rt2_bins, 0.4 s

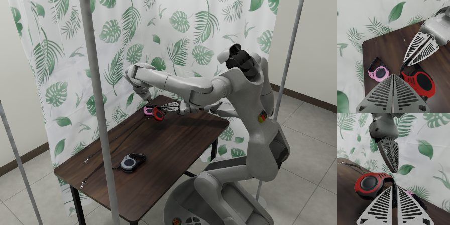R 517 -132 102, 87 47 -16, 49 -83 25, 10. L 575 -83 141, 3 -50 -86, -95 25 -17, 0. Camera -562 1275 1283, 49 -66 -56, -81 -59 0

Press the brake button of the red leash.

0 128 128 128 128 128 128 255 123 127 124 127 128 132 255
